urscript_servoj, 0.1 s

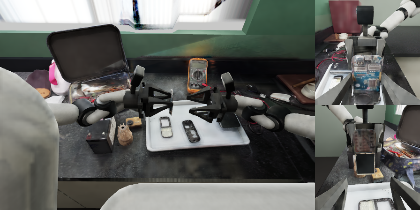R joints -25 68 -51 -112 52 -27 -55, 416 -54 164, 1 100 -1, 100 -1 1, 57. L joints -50 61 -79 -104 60 -35 -49, 410 20 187, 0 -100 -1, -100 0 1, 38. Torso joints 688. Base. Camera 66 59 523, 69 -1 -72, 0 -100 1
servoj([-0.4427, 1.1940, -0.8910, -1.9565, 0.9078, -0.4785, -0.9529]) # right
rq_move(93) # right
servoj([-0.8793, 1.0698, -1.3742, -1.8092, 1.0409, -0.6074, -0.8541]) # left
rq_move(149) # left
set_torso([0.688])
set_base([0.000, 0.000, 0.0000])

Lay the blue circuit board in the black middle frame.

servoj([-0.4427, 1.1790, -0.8913, -1.9610, 0.8966, -0.4676, -0.9371]) # right
rq_move(89) # right
servoj([-0.8793, 1.0706, -1.3742, -1.8092, 1.0416, -0.6074, -0.8541]) # left
rq_move(161) # left
set_base([0.000, 0.000, 0.0003])
